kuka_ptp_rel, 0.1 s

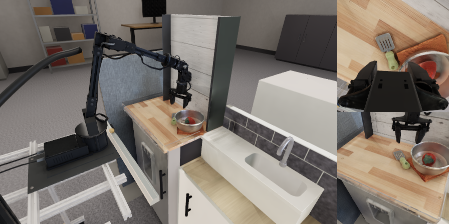R joints -4 17 5 8 68 -38, 349 -17 85, -5 7 -100, 50 -86 -9, 51. Camera -56 -580 434, 46 74 -49, 84 -54 -1

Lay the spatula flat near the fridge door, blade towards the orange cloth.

PTP_REL {A1 1.39, A2 0.37, A3 0.95, A4 -0.25, A5 -1.86, A6 -2.46}
GRIP(56.0)
